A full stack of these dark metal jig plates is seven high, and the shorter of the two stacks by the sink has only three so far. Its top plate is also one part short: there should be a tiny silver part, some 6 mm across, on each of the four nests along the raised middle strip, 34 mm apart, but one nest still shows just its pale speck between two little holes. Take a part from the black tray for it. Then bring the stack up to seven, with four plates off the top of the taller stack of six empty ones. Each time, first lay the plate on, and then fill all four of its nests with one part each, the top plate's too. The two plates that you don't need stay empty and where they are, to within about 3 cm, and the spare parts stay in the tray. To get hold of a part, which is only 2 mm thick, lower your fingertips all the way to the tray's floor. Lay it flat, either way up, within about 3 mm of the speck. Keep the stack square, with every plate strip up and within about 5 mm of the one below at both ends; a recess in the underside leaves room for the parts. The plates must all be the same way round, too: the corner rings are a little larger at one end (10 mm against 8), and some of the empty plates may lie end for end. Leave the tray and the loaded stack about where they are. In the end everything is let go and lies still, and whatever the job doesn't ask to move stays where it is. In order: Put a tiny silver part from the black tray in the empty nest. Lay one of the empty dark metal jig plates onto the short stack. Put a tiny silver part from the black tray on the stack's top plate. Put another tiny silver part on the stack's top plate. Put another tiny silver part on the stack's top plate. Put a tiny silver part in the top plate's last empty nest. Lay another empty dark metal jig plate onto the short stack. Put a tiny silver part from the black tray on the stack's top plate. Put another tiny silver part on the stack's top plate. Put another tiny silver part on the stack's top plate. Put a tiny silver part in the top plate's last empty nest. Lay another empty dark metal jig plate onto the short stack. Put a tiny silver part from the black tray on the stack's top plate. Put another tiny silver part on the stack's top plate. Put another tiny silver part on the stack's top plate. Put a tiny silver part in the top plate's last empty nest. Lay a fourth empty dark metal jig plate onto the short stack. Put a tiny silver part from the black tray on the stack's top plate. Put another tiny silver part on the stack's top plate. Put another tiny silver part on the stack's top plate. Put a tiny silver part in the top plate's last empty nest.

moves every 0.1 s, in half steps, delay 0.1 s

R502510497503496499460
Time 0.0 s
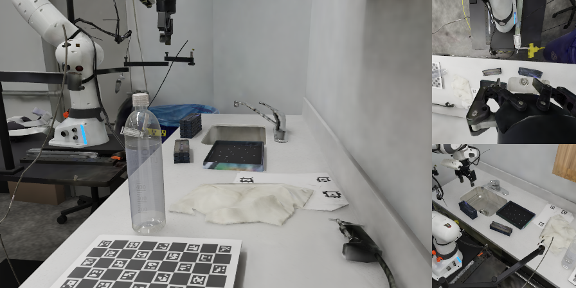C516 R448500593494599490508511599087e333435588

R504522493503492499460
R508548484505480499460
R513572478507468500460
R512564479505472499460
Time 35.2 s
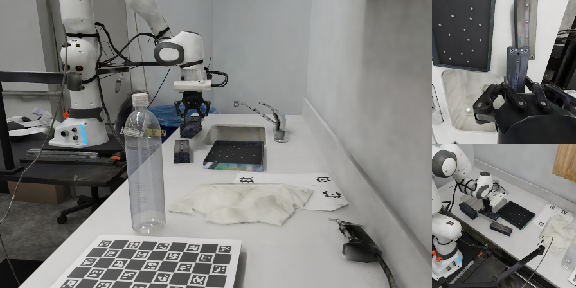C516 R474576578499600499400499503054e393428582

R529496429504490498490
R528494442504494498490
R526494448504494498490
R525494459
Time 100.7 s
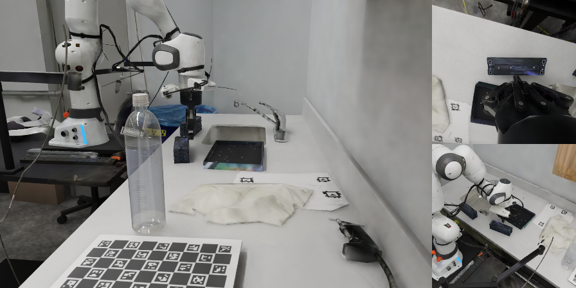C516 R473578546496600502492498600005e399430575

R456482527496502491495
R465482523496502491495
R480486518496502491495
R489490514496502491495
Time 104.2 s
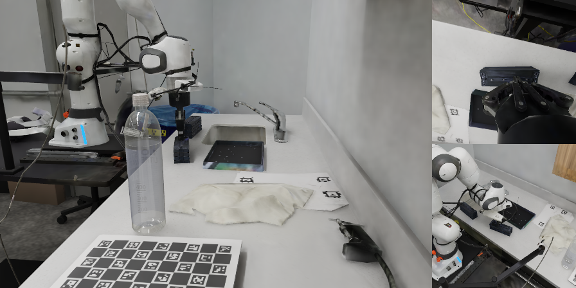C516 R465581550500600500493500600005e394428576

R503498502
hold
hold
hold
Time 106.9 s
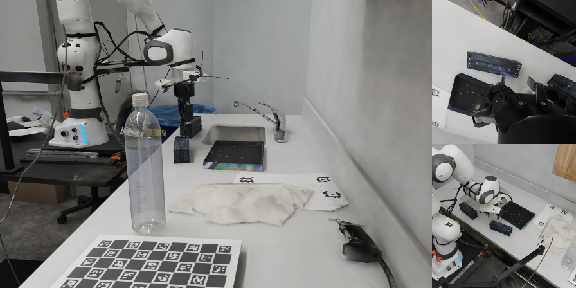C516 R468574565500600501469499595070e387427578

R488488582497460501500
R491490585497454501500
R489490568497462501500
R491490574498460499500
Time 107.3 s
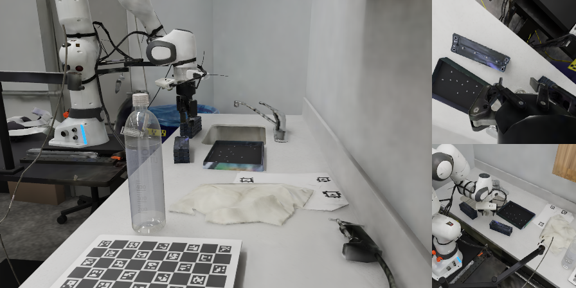C516 R469574577500600501452499588076e387426580

R490490578498456499500
R490490567500462500500
R491490574500460500500
R494490580500456500500
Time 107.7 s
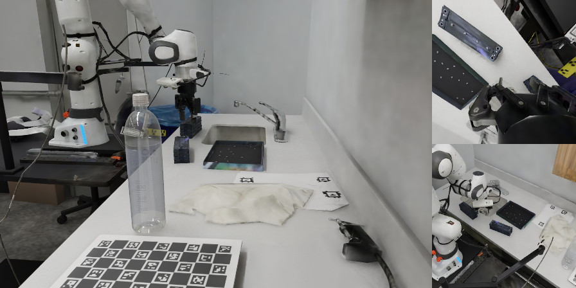C516 R469574588500600500436500577076e387426582

R496490570500464500500
R498490578500462500500
R501490584500458500500
R502492571500464500500
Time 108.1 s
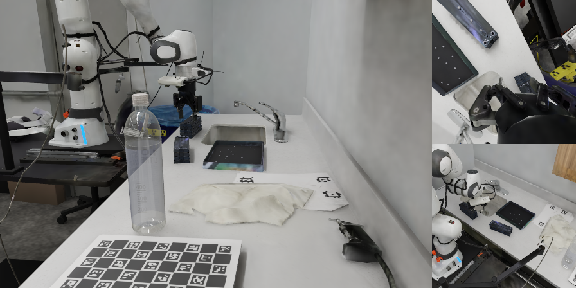C516 R468574599501600500423500564076e387426584

R504494579499462502500
R504498579501460503500
R504498570501464503500
R506500569500468504500
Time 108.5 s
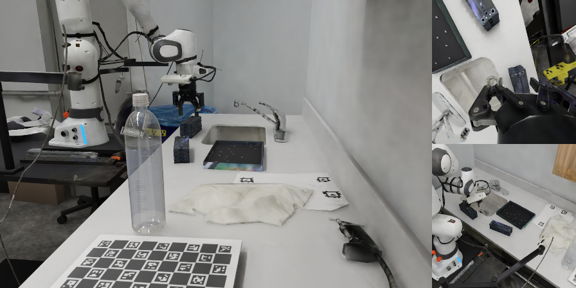C516 R468573608501600500413501550076e387426586

R504500559498472503500
R505500554498474503500
R504500547499476502500
R504500540499480502500
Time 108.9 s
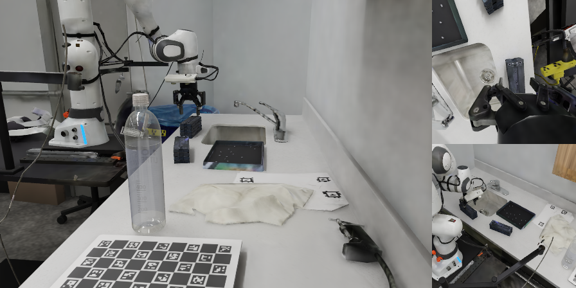C516 R469573618501600500407501535076e389427588

R503500530499484502500
R502500524499486502500
R502498524499488502500
R502498524499488502500
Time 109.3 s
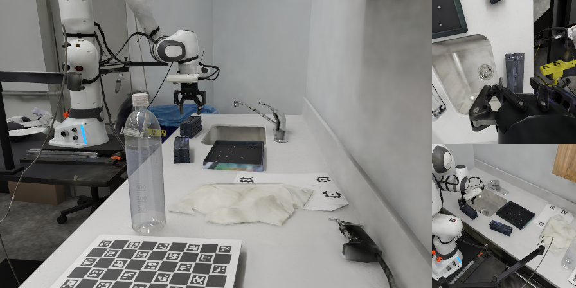C516 R469573622501600500404501529076e390427590

R501498526499488502500
R500498523499488502500
R500498519499492502500
R500498512499494502500
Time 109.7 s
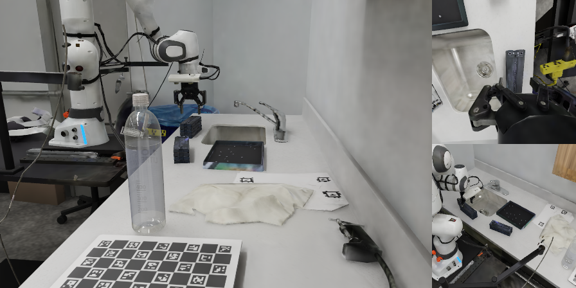C516 R469573625501600501403501524076e391428590

R499498509
R500498507
R500496507
R501498505
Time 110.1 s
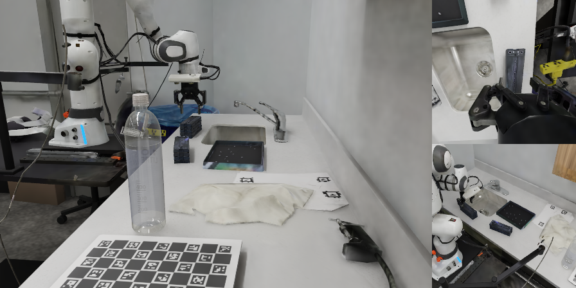C516 R469573625501600500403501523076e391428591

R501498503
hold
hold
hold
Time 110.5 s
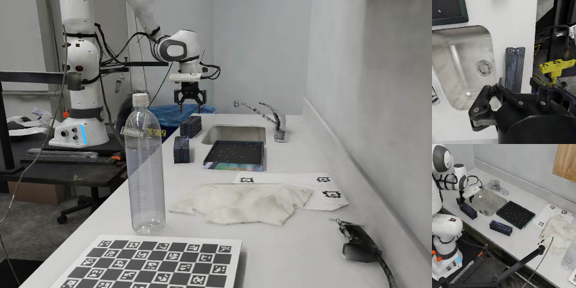C516 R469573626500600500402500522076e392428591

hold
R501512498
R501524498
R501536498
R504546500
R509544501
R511538502
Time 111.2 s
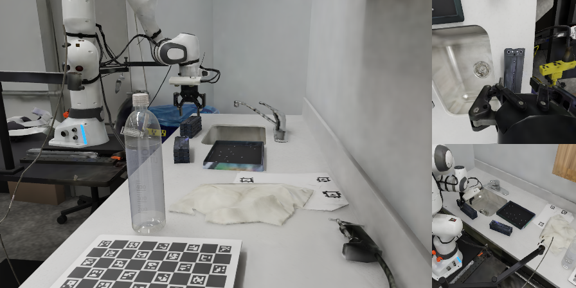C516 R468577626498600500402498522076e395429592

R511524502
R511514502
R511506502
R511502502
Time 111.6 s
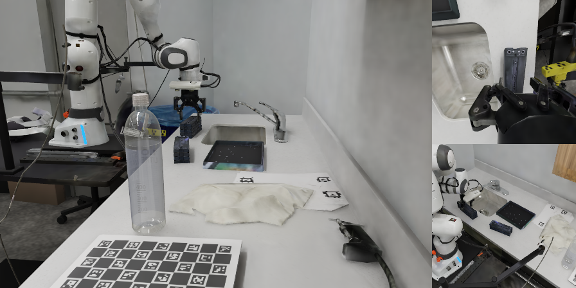C516 R468581626498600499403498522076e398430593

R511500502501500494460
R509500501501500494460
R507502500500500496460
R502502497501498498460
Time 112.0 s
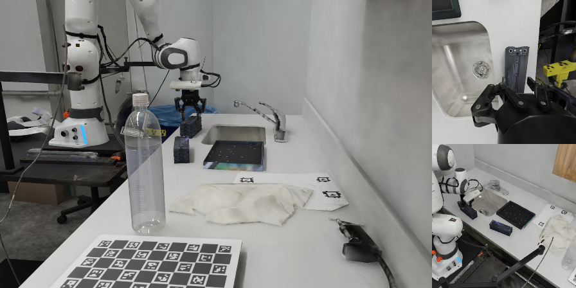C516 R469581626499600500403499522059e398430594

R499502497500498500460
R499502497500498500460
R499502497500498500460
R499502497
